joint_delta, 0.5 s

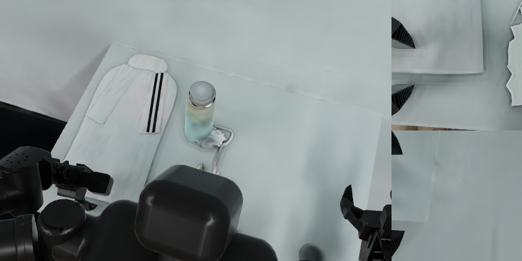R joints 24 -8 -48 -161 -26 61 37, 369 -347 957, 94 22 -25, 23 -97 2, 94. L joints 103 59 75 -157 2 33 -45, 214 324 780, 22 -19 -96, -98 -6 -21, 51. Camera -218 -100 2011, 49 16 -86, 30 -95 0

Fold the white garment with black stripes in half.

L506508488506494502513499
